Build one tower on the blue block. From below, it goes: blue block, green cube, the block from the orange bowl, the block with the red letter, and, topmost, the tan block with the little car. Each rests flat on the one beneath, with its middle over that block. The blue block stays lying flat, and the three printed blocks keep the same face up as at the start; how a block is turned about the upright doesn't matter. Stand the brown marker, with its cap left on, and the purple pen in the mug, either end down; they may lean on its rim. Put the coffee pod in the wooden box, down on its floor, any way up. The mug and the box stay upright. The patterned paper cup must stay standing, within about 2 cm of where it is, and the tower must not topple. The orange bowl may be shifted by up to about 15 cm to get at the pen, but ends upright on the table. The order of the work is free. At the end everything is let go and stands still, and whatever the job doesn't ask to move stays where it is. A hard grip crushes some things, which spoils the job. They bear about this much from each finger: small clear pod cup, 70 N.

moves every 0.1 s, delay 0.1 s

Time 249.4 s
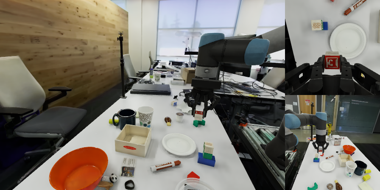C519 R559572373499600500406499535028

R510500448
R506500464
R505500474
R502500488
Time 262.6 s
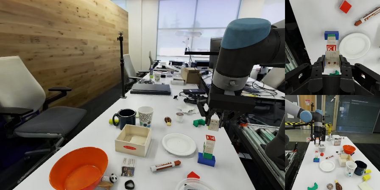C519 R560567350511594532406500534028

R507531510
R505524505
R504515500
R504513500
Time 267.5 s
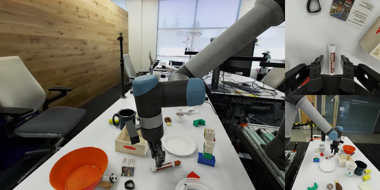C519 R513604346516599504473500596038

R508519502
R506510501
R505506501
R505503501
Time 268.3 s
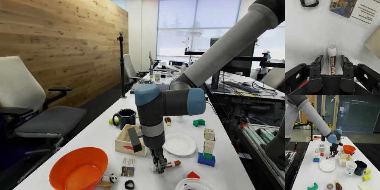C519 R515609346517598504473500596029

R501499500500500500479
R500499500500500500484
R499499501500500500484
R499499501500500500484
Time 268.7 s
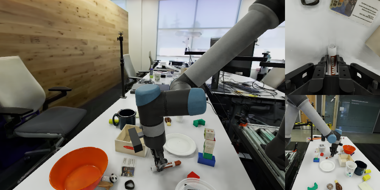C519 R516609346517598504473501596016

R499491500
R499482500
R498461502500500501490
R496447503500500503490
R488433512498500510490
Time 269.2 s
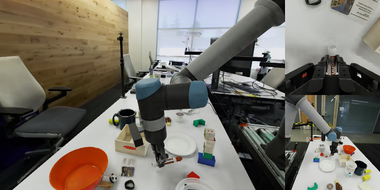C519 R516599347517598504473501596016

R482431520496500516490
R472435535494500525490
R468444543493501528490
R462458552492501531490
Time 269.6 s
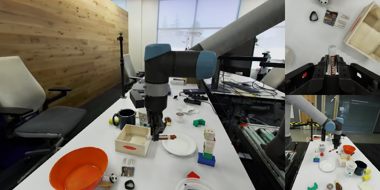C519 R507576357491600498474500596016

R460466556492501530490
R458478559492500530490
R458482561492500530490
R458491561492500530490
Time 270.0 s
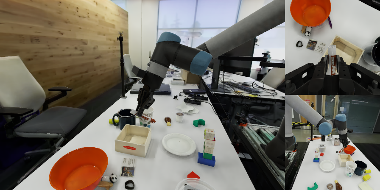C519 R494567375459590489474500597016

R458494562492500530490
R458498561492500528490
R459498560493500526490
R464498552495500518490
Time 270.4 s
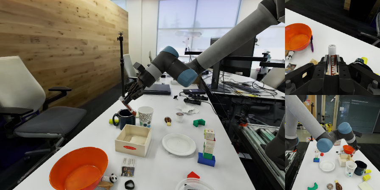C519 R478564397429568481474500597016

R469498546497500512490
R478498532499500505490
R484498524500501503490
R492498512
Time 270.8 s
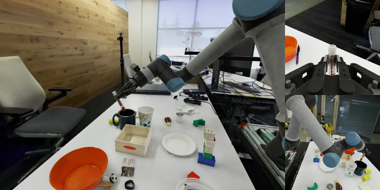C519 R468564412420556479474500597016

R496498507
R498498502
R498498502
R498498502
R499498502
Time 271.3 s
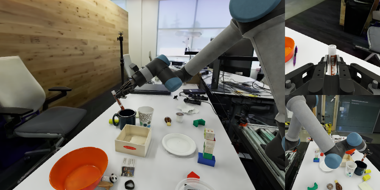C519 R467564414420556479475500597016

hold
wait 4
R504509501
R508518502
R516536504
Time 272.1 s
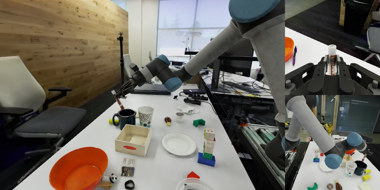C519 R467565414420556479475500597016

R521547504
R522548504
R518541502
R513529500
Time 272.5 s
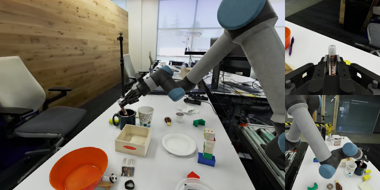C519 R473579417420556480475499597016

R510522499
R507512498499499499517
R504507498499499499517
R503504497499500499517
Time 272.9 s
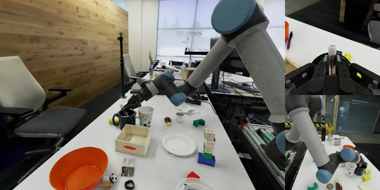C519 R476585417420556479474500597020

R502502498500500500509
R502501498
R502502497
R502502498
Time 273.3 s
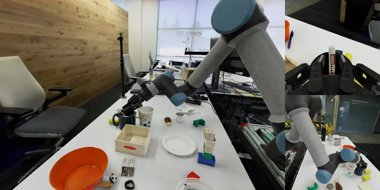C519 R476585417420556479474500597033

hold
hold
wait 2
R504492501
R508484502
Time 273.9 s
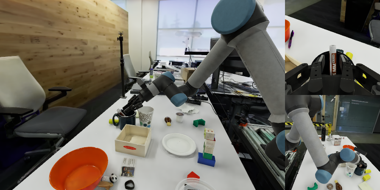C519 R477586417420556479474500597033

R511471503
R511464503
R513465503
R515472503500500499500
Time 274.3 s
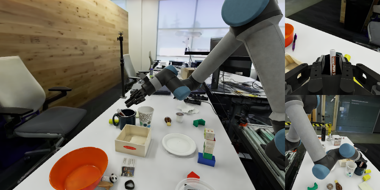C519 R480576418420556479474500597033

R532483507501500494535
R547487511503500488535
R565493515506500479535
R571496516507500473522
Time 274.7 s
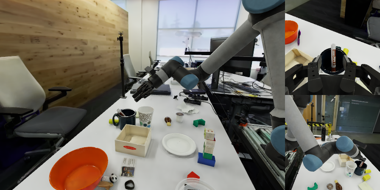C519 R493570420426564480474501597052

R576501516508500469510
R576503517508500469500
R574507518509500469500
R573511519509500469500
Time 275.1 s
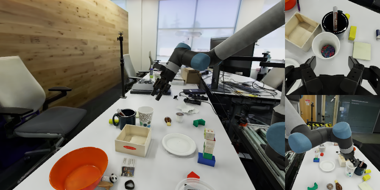C519 R523572427460591488475501597068

R570517519509500470500
R567519519509500472500
R556520516506500479500
R547521512504500486500
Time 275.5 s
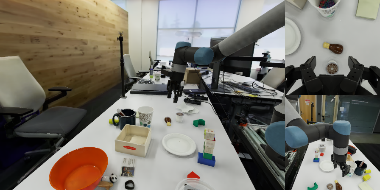C519 R548579433495600499475500597068

R531517508501500494500
R523514505
R510506503
R505503501
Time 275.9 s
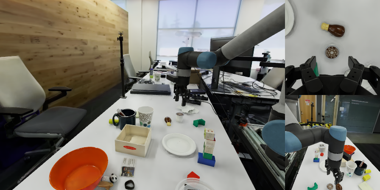C519 R556584435500600500475500597068

hold
hold
R500507500
R500514500
R500529500
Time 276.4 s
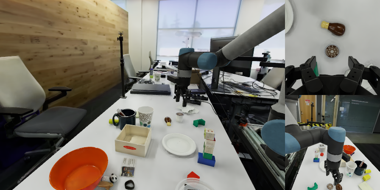C519 R557586435500600500475500597068

R501538500
R501540500
R501534500
R500524500
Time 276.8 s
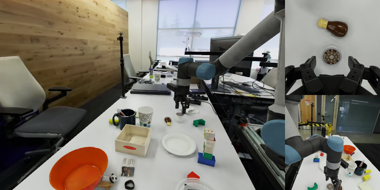C519 R557597435500600500475500597068

R501518499
R501509499
R501505499
R500501499
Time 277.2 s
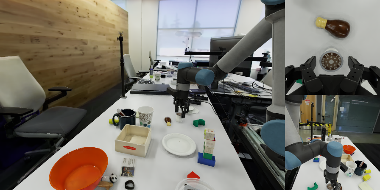C519 R557603435500600500475500597068

hold
R500499499500500499460
R500498500500500500460
R500498500500500500460
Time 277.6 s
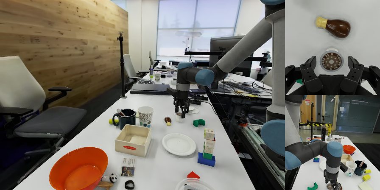C519 R557603435500600499475501597059

R499498501501500500460
R499498500501500500460
R499498500501500500460
R499499500500500500460
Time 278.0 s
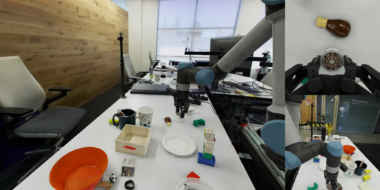C519 R557603435500600500475500597047

hold
hold
R499499501
R499499501
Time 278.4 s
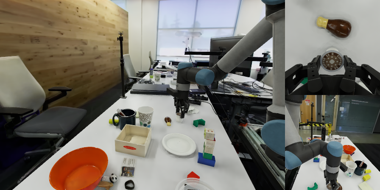C519 R557603435500600500475500597047

R499490502
R499482502
R498466499
R496456496
R488455481501498501490
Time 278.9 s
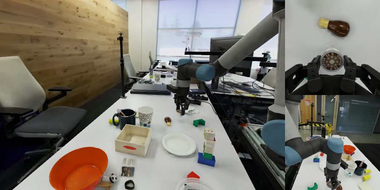C519 R557596434501600499475501597047

R480461468
R471475450500495500490
R467485441500494500490
R459494438500492500490
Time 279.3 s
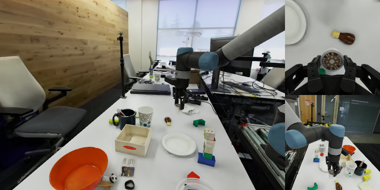C519 R548583418500600500470500595047

R455497441500493500490
R447500448500493500490
R443500453500493500490
R436500461500493500490
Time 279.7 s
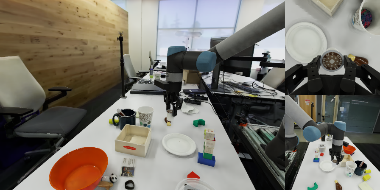C519 R533582401500600500463500593047

R434500465500493499490
R432500470500494500490
R433500472500494500490
R442500479500496500490
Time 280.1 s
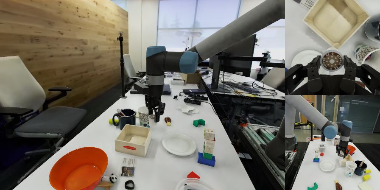C519 R507582387500600500454500589047

R450500483500497500490
R465500489
R473500492
R487500497
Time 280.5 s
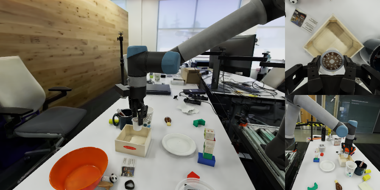C519 R493582382500600500452500588047

R494500499
hold
hold
R499508500
R498515500
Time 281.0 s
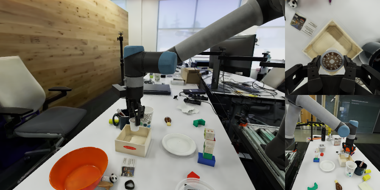C519 R491583381500600500452500588047

R498530500
R499541499
R501543498
R502537498
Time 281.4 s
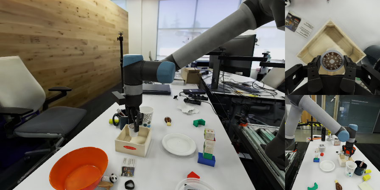C519 R490592382500600500452499588047

R503525498
R503519498
R503510498499500499520
R503507498499500499520
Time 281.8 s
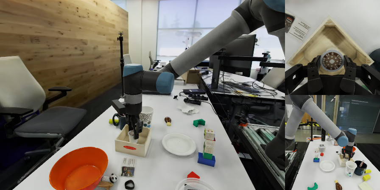C519 R490600381500600500452499588047

R503504498499500499520
R503503499500500499514
R503503499
R502503499
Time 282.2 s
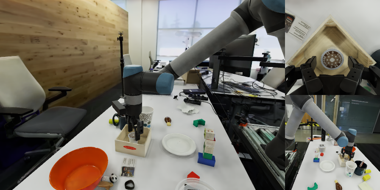C519 R490600381500600500452500588067

R501502499
hold
hold
hold
